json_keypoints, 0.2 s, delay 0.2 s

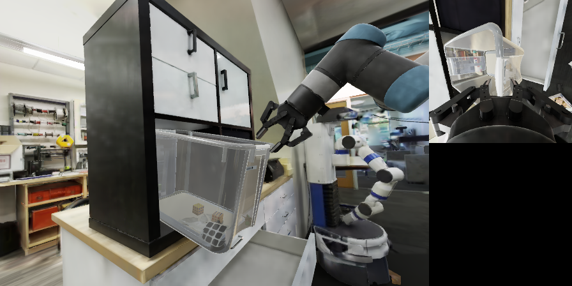R 542 45 295, 74 -3 -67, -67 3 -74, 46. Camera 398 527 281, 55 -83 4, -83 -55 -6
{"arm": {"points": [452.4, 48.1, 375.3, 563.5, 43.7, 319.5, 519.6, 45.8, 270.5]}}

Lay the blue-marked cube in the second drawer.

{"arm": {"points": [489.9, 48.9, 428.1, 583.6, 44.3, 346.4, 529.1, 46.6, 310.0]}}
